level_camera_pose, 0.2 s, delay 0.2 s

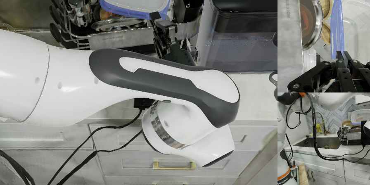R 38 581 527, -32 -4 95, 5 -100 -3, 8. Camera 782, 0 87 50, 100 0 0
R510645382468496595505400497008

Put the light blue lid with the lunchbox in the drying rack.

R512646387468495594506400497000
